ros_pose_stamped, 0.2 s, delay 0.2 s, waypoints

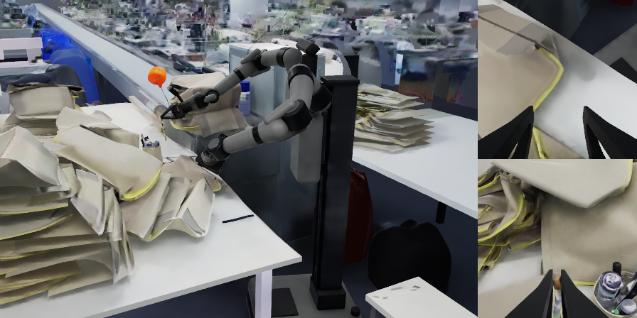R 571 -332 248, 92 22 -34, 19 -97 -12, 7. L 360 102 155, -19 -70 -69, -81 51 -30, 44. Camera 443 1799 812, -10 -93 -34, -99 10 0
right_pose: {position: {x: 0.5706, y: -0.3324, z: 0.2483}, orientation: {x: -0.816, y: -0.045, z: -0.567, w: 0.103}}
right_gripper: {position: 0.0070}
left_pose: {position: {x: 0.3604, y: 0.1015, z: 0.1551}, orientation: {x: 0.395, y: -0.831, z: 0.299, w: 0.254}}
left_gripper: {position: 0.0441}

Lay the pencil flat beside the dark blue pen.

right_pose: {position: {x: 0.5558, y: -0.3109, z: 0.2490}, orientation: {x: -0.804, y: -0.075, z: -0.578, w: 0.122}}
right_gripper: {position: 0.0000}
left_pose: {position: {x: 0.3684, y: 0.0896, z: 0.1564}, orientation: {x: 0.419, y: -0.801, z: 0.327, w: 0.275}}
